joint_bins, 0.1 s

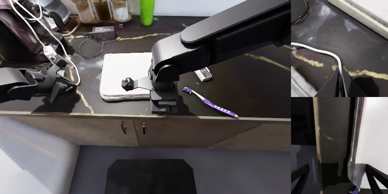R joints -90 18 114 -114 -82 -5 68, 423 -18 43, 0 0 -100, 100 5 0, 100. L joints 69 -74 -102 111 63 0 -24, 497 297 14, 50 -38 -78, -71 -69 -12, 5. Torso joints 60. Base. Camera 218 26 407, 50 0 -86, -1 -100 -1

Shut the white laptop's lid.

128 128 128 128 128 128 128 255 128 128 128 128 128 128 128 2 128 128 128 128
